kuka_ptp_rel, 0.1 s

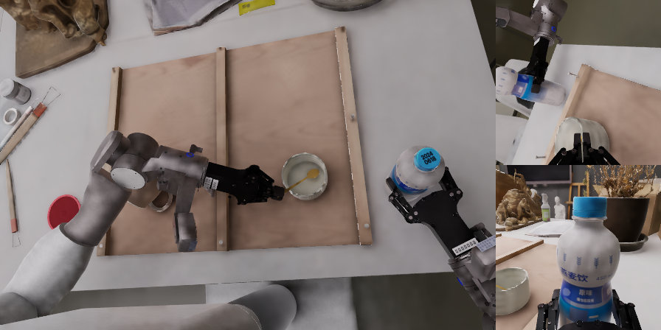R joints -53 13 30 -99 35 -34 52, 248 -343 90, 92 39 -2, 40 -92 0, 60. L joints -16 19 44 -92 25 -44 -58, 244 -123 76, -28 -87 -40, -39 49 -78, 2. Camera 131 -218 706, 26 22 -94, -6 -97 -25

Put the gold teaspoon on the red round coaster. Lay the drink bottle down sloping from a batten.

R: PTP_REL {A1 -0.90, A2 -0.08, A3 0.52, A4 -2.73, A5 -1.77, A6 1.05, A7 -1.35}
R: GRIP(19.4)
L: PTP_REL {A1 -0.36, A2 0.86, A3 -0.26, A4 -2.54, A5 -2.02, A6 2.09, A7 -1.66}
L: GRIP(0.0)
